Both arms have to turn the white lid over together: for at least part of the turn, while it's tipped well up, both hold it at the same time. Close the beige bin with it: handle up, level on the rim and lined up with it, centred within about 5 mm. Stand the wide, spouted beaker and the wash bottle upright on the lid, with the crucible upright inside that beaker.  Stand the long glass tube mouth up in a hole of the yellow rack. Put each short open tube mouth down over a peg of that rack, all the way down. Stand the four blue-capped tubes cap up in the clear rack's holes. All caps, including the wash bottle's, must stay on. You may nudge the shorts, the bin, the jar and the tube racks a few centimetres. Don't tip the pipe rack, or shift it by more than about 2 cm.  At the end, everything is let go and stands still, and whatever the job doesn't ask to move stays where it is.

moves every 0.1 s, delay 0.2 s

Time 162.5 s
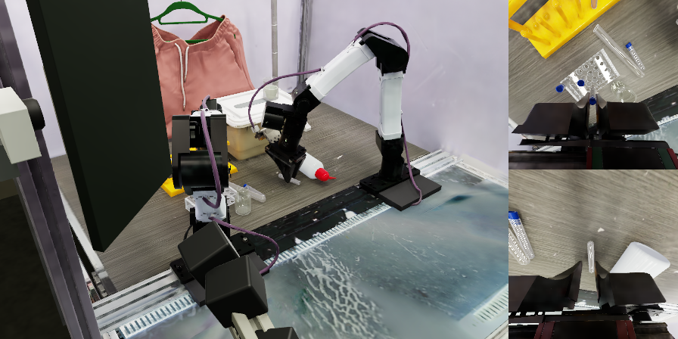C532 R521678529479597514560502580026 L468664494495586552600501508012

R508509500 L500504503
R508508500 L500501504
R508508500 L500500504
R508508500 L500499503
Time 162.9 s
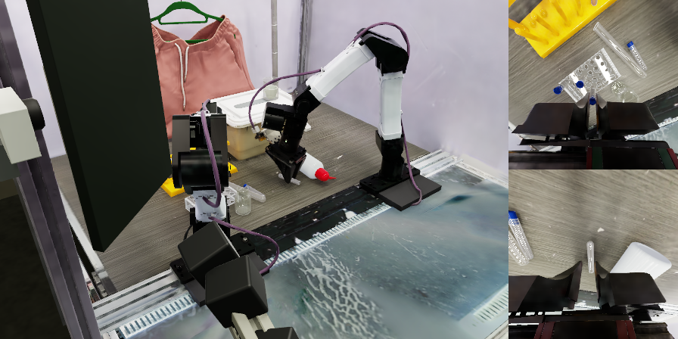C532 R521679529479597514560502580026 L468665494495586551600501508012

R507507500 L500499503
R503503500 L500499503
L500499503
L500499502
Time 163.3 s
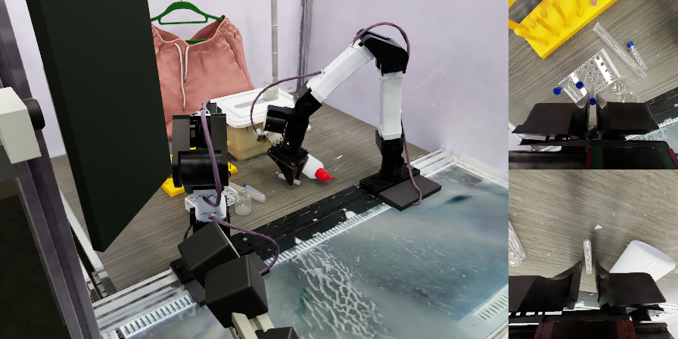C532 R523681529480597514560501580026 L468665494495586552600500508012

hold
hold
hold
hold
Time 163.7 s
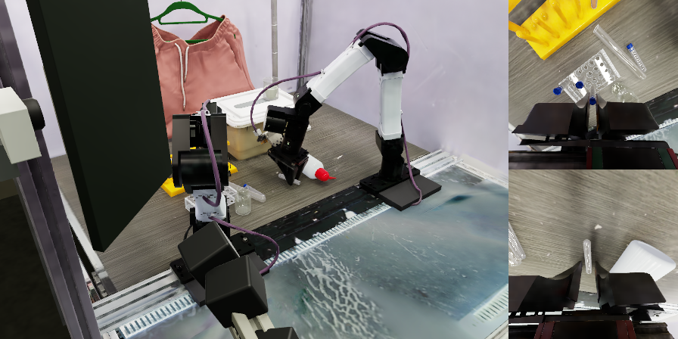C532 R523681529480597514560501580026 L468665494495585552600500508012

R499500500500500500493 L500500500500500500514
R499500501500500500493 L500500500500500500513
R499500500500500500486 L500500500500500500512
R499500500500500500488
R499500499499500500489
R499500499499501501494
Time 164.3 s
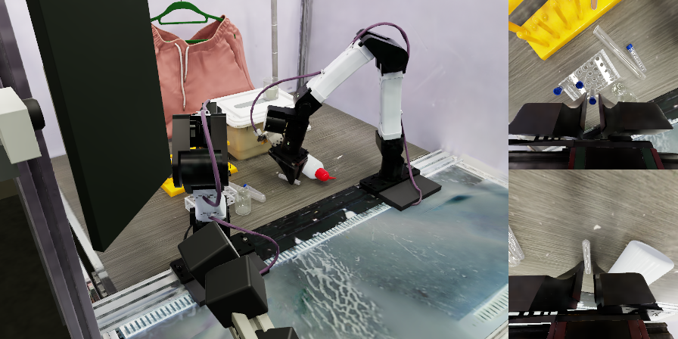C532 R523681529481597515560500580015 L468665494495585553600500508024

R499500499499501501495
R499500498499500500495
hold
hold
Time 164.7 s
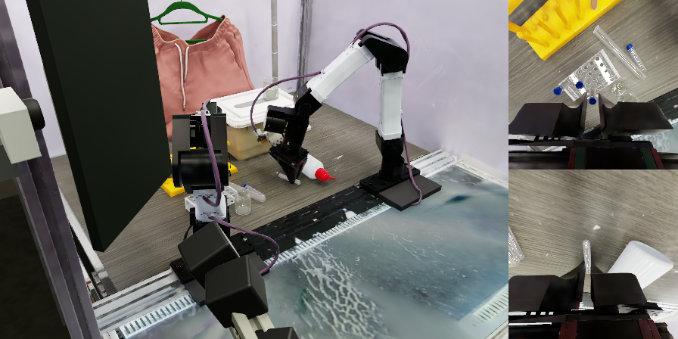C532 R523681529481597515560500580011 L468665494495585552600500508024

L501494495498500500500
L501488490497500500500
R503492499499500499490 L501481490497500500500
R506484500500500497490 L501472493
R504476501 L501466498
R501467501500501499490 L501467498
R499468502502501502490 L506471501498496492500
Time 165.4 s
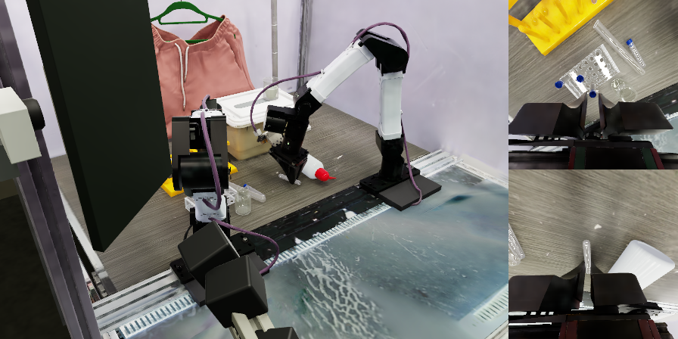C532 R523680529481597514560500580011 L468662492495586550600501508024

R500471502503501503490 L511474505495492485500
R495469502511502506490 L510479509490488480508
R487465503519502509490 L510483510486487478508
R478459497525501512490 L509486509483487478506
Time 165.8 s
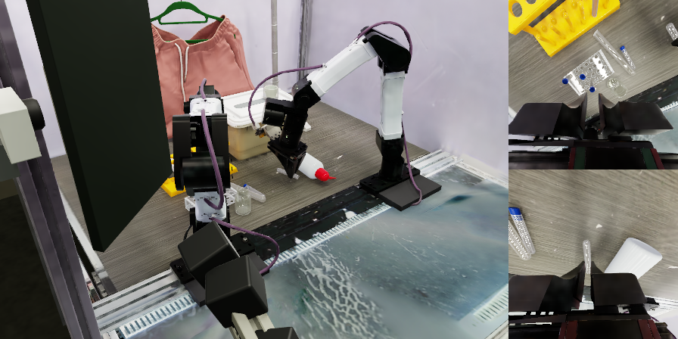C532 R522674529480597515560500580011 L469653495499587550599493515026

R474454493528500515490 L510483508483486478500
R473452493529501516490 L512477511485485480500
R474453495530501517490 L513475513485484480500
R476455495530501516490 L515476514484483481500
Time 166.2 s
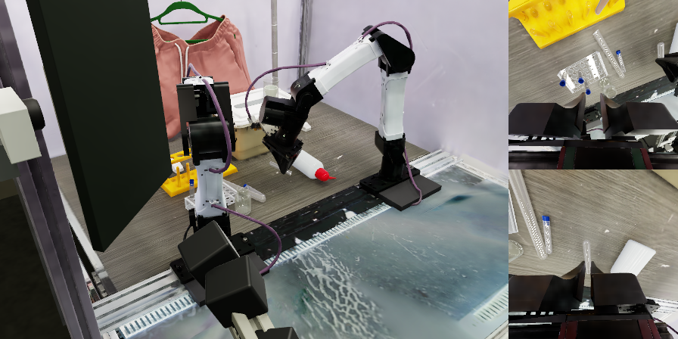C532 R514666523467589532557492582011 L468651499509594534593480531031

R476458494530501515490 L517477513483481481500
R477461493529501514490 L519476514483480481500
R477460493528501515490 L521474515483480482500
R478460493527500514490 L523472517485481483500
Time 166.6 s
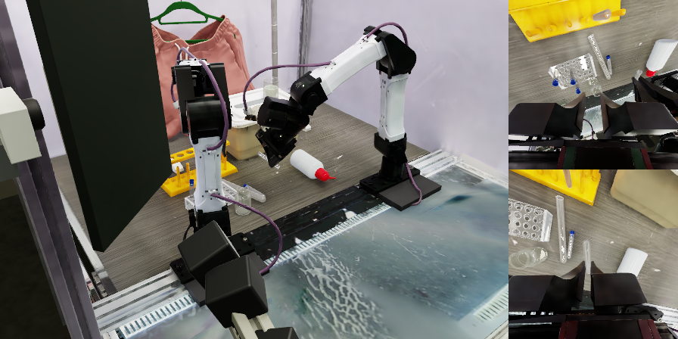C532 R506658518454576547555483582011 L470646506517595525584472546031

R479461494525500514490 L523472516487483484500
R483466496521500512490 L522476510490487487500
R490472501516501509490 L524480504491491488500
R495476505511502507490 L526483499493495490500
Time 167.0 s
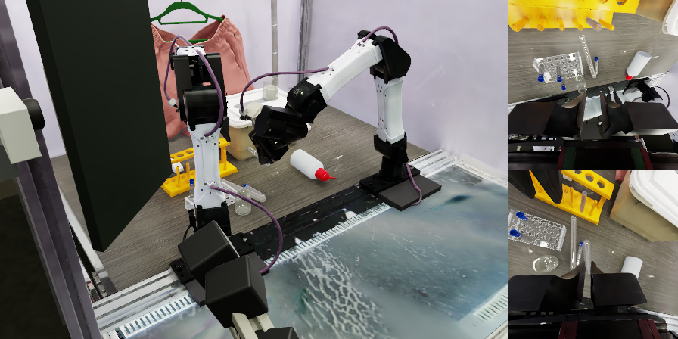C532 R499652512445560558555474579011 L473641514526595519570468564031

R497479506509502505490 L527484498494497491500
R498481505507502504490 L525486498495498492500
R498482504507501504490 L521486499496499493500
R499483504506501503490 L519488499496499494500
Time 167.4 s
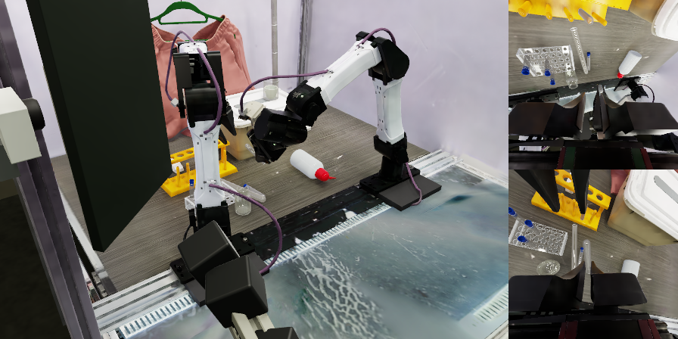C532 R497649512443554562556471577011 L478638516531594516564467569031

R500486504506501503490 L518488499496499494500
R501489503504501502490 L519488499496500494500
R502493503 L518488498496500494500
R503496502 L515489497497500495500
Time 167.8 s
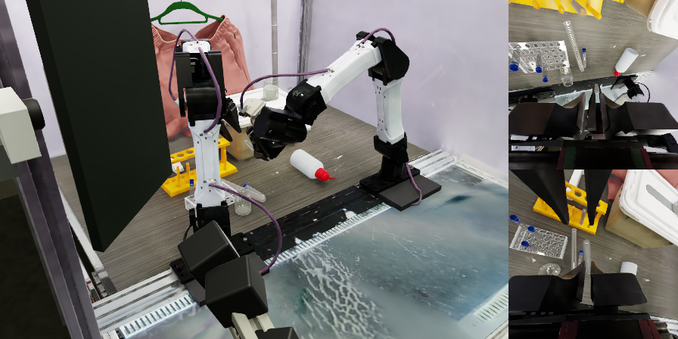C532 R496647512442550564558470576011 L481637517533593515562466571031

R503498501 L512491496497500496500
R502499501 L510491496498500496500
L509491496498501496500
L509491496498501497500
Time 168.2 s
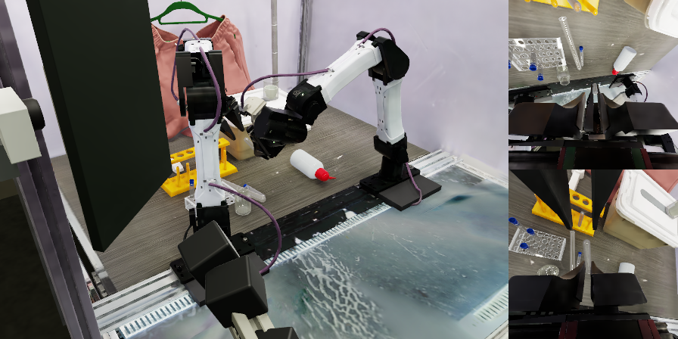C532 R497646513442548566558468575011 L483636517535593515561466572031

L508492496498501497500
L506495497
L503499497
hold
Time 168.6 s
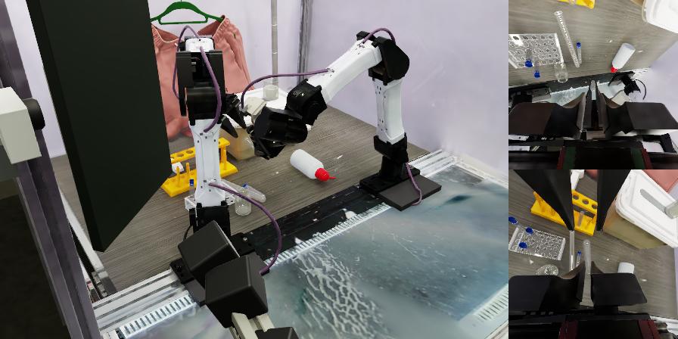C532 R497646513442548566558467575011 L485634517537592514561464571031

hold
hold
hold
hold
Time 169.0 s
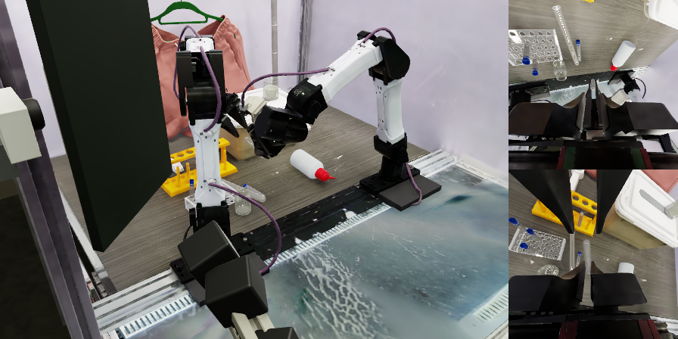C532 R497645513442548566558468575011 L485634516538592513560465572031

hold
L502505503501500501500
L505510505502499501500
L508513503
L508516502
L506513500
L505509501503500501500
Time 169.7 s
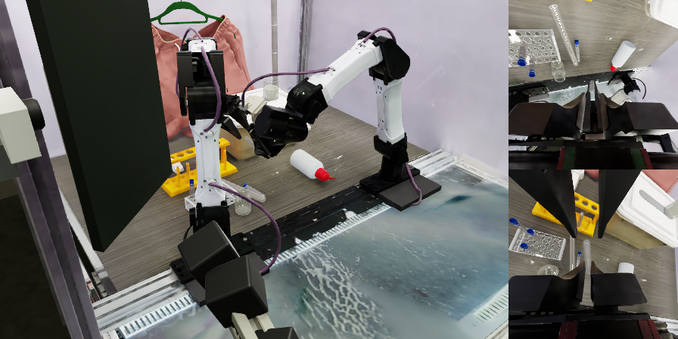C532 R497645513442548566558468575011 L488637516538592512560465572031

L504508499503500502500
L504507498503500502500
L504506497502500502500
L502503497503500502500
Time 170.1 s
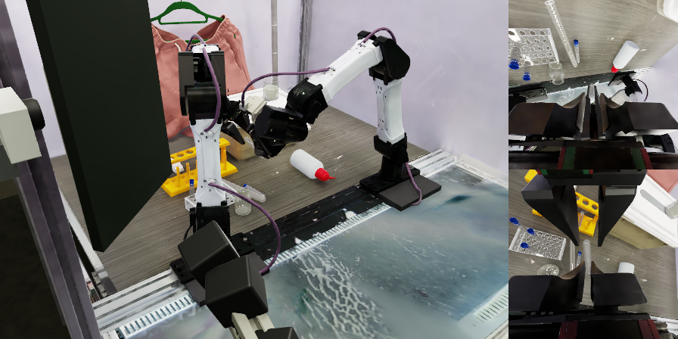C532 R497645513442548565558468575011 L490640516539592511560466572031

L500500499503500502500
L498499499503500502500
L498498499503500502500
L498498499503500502500
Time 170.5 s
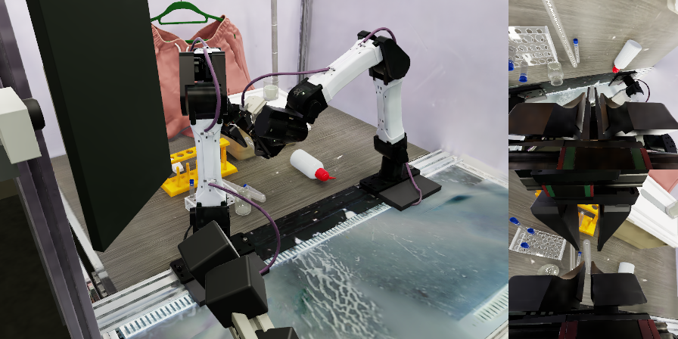C532 R497645513442548565558468575011 L491641516539592510561466572031

L498498499503500502500
L498498498503500502500
L498499498
hold
L499502500500500501493
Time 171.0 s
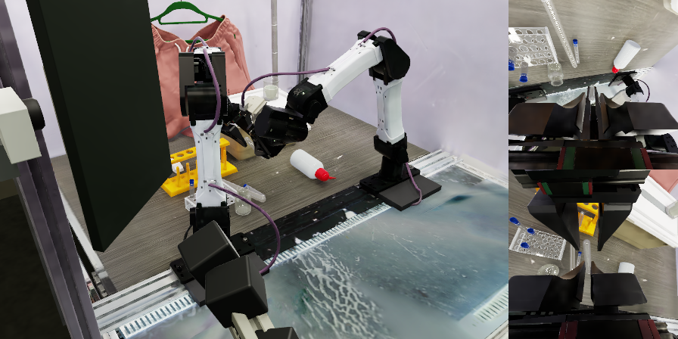C532 R497645513442548565558468575011 L491640516538592512561465571031

L500502500500500500493
L500502500499500500486
L500501500499500500486
L500500501500500500487
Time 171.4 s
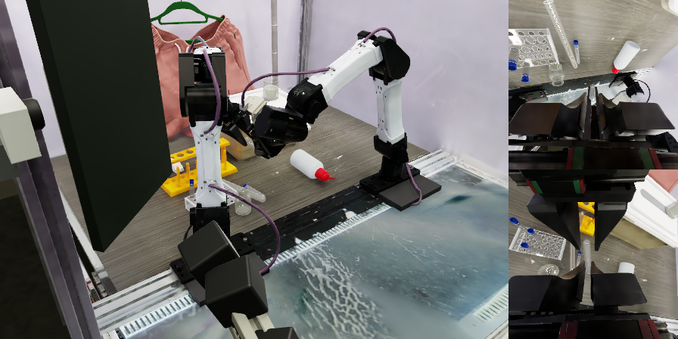C532 R497645513442548565558468575011 L490640516537592513561465571024

L500500500500500500490
L500500501500500500494
L500500501500500500494
L500500501500500500495
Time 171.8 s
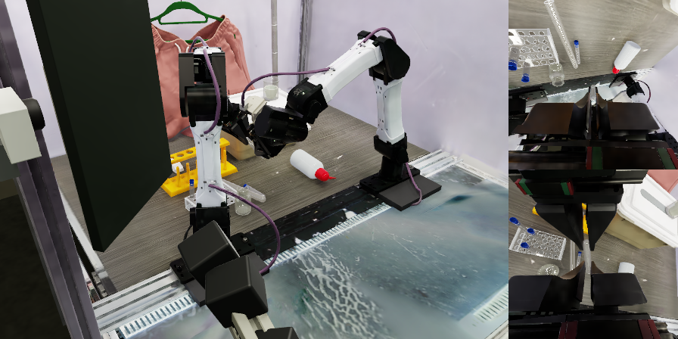C532 R497645513442548565558468575011 L490641515537592513561465571012

hold
hold
hold
hold
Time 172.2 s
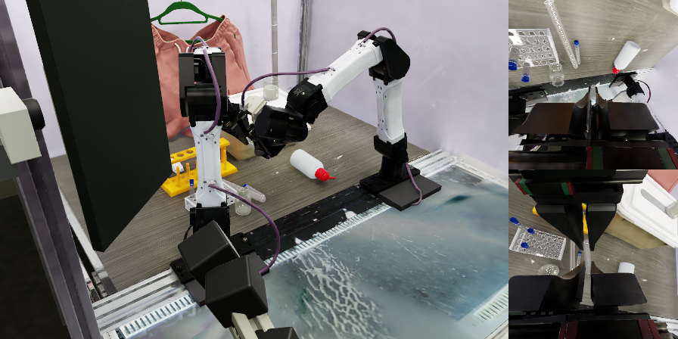C532 R497645513442548565558469575011 L490641515537592513561465571012

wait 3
R501500500500500500520
R501500500500500500520
R500500500500500500519
hold
R499498499
R499498499
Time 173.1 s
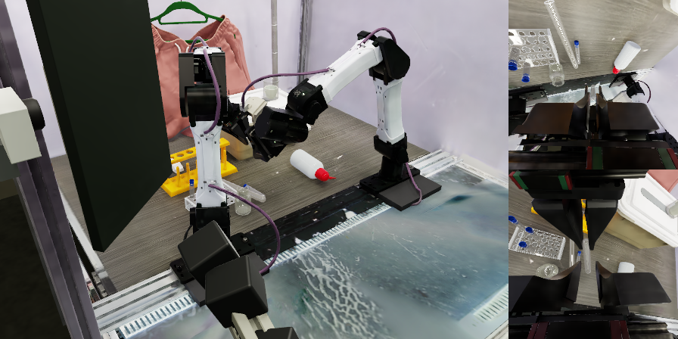C532 R497646513442549565558468575030 L490641515537592513561465571012

R499498499
R499498500
R499498499
R506493496501500499500
R513488493501501498500
R516482488502501497500
R515477483502500498500
R515479491498500496500 L485502500503501507490
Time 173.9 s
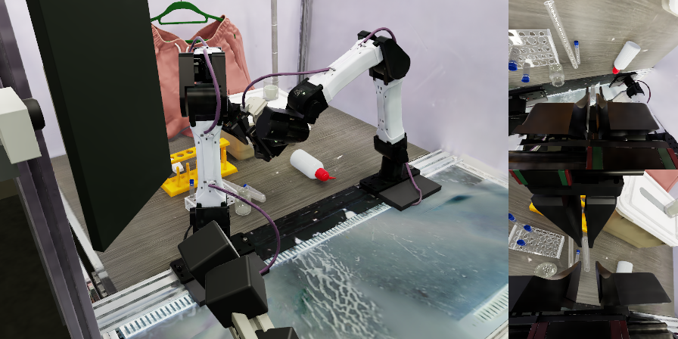C532 R499645512443549566557467575030 L490641516537592513561465571012

R515485501495501493500 L469504501505503514490
R513492507495502493500 L469504501506503515490
R509494503488501493496 L460501503508504518490
R504496501483502494500 L453498505510505520490
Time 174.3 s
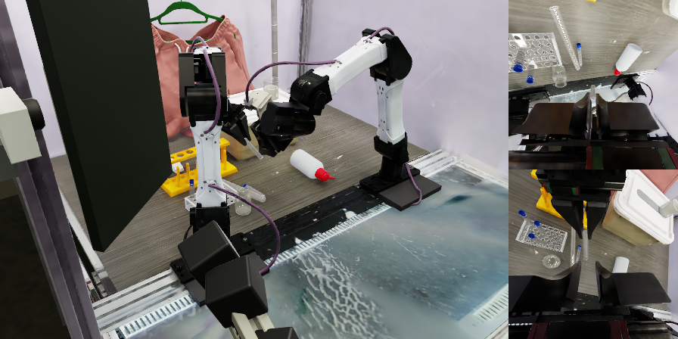C532 R502640508443552564555466576030 L488642516533594513564468570012

R502497498482502495500 L454495505510504519490
R501501499480502495500 L450493505512504521490
R502505499478501495500 L448491505513505522490
R502505500480501495500 L453491505513505521490
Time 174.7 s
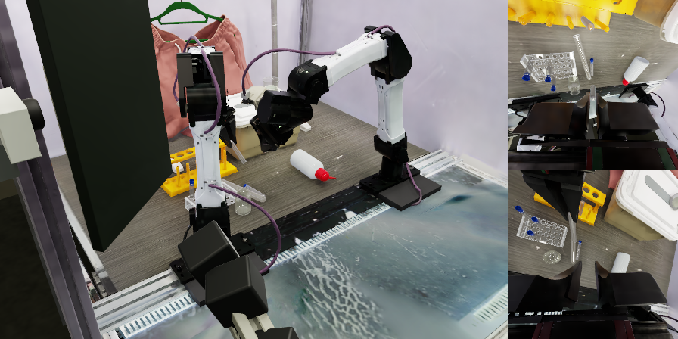C532 R502639509448563558554473579027 L477643517519597517570475567012

R498510502479500497500 L449492503512504522490
R495516501479498498500 L447495502512504523490
R494518499480498499500 L451498500510503521490
R491528501482497498500 L451500499509503521490
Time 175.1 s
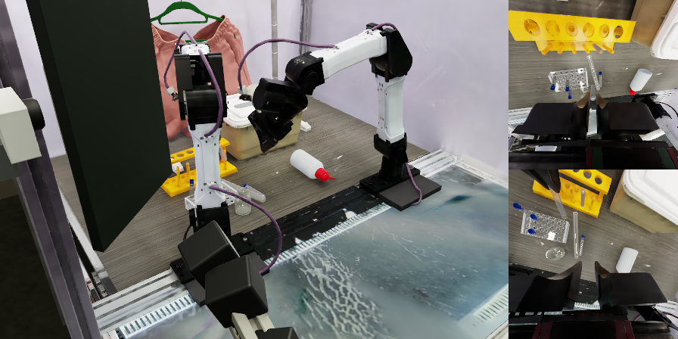C532 R502641511453575547556485581027 L465641519504596528576479562012

R487534500483496498500 L452499500509503521490
R487537501485496498500 L454500500509503521490
R482540499487496497500 L453500498508502521490
R477543495489496496500 L454500498508502520490
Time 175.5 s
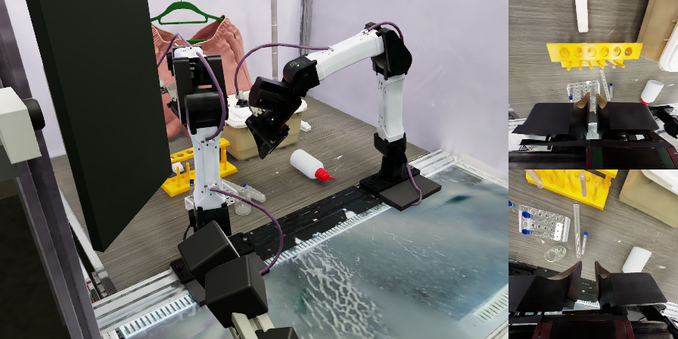C532 R501650515456584533557497582027 L452642519487593535580488559012

R475546492491496494500 L456500498508502519490
R481537492493496495500 L465499498506501515490
R480526492495497497500 L476497499505501511490
R477514491496497500500 L485495500504501508490
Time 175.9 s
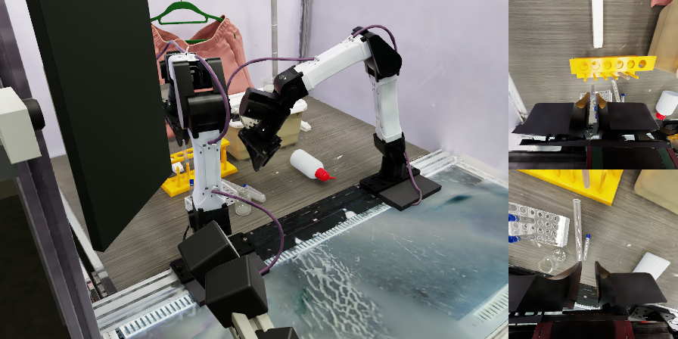C532 R497661515461588527556500583027 L443643519477589540582495558012

R474511491496498500500 L489496498503500507490
R477514492497498499500 L491497496502500506490
R483515494498498498500 L491498495501499505490
R487513496498498498500 L492498496501499504490
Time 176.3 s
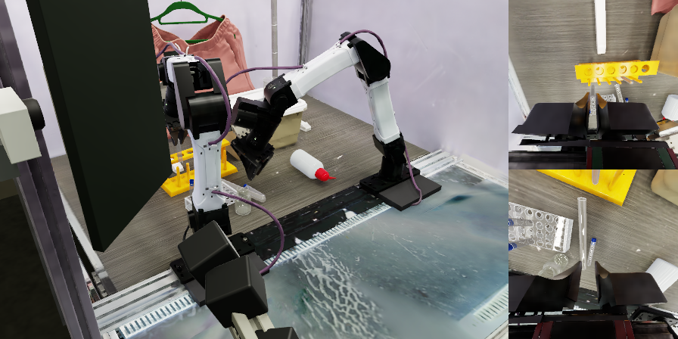C532 R492666513462590524555501584027 L440643520474587543583498556012

R488511496498498498500 L494498498
R488510496 L497500499
R488510497
R491511497499499497500
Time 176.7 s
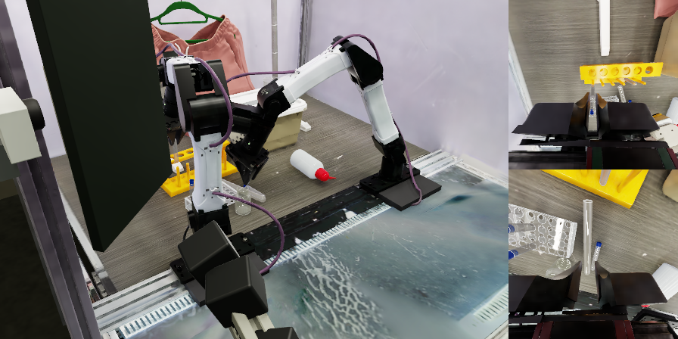C532 R489669512464590523554501584027 L438642519470585543582500557012

R492509498
R494507499
R499507499
R501506500
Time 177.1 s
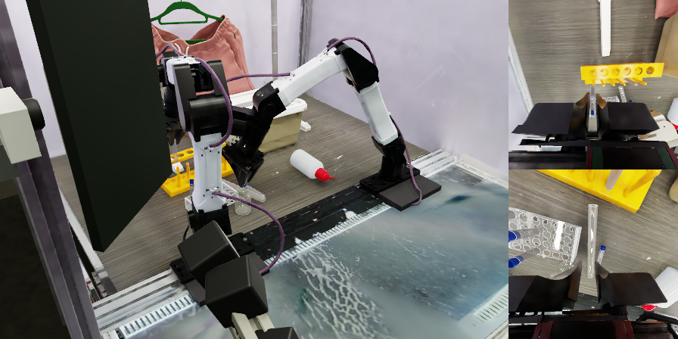C532 R486670511464590523554501584027 L438642519469585543582501557012

R500506500
R500506500
R500504500
R501502500
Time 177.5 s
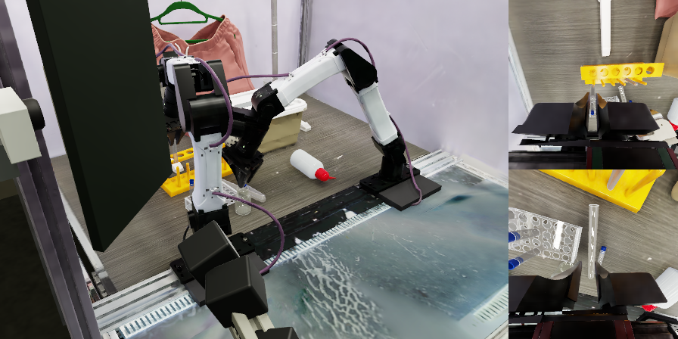C532 R486671511465591522554500584027 L438642519469585543582501557012

hold
hold
hold
L502502499
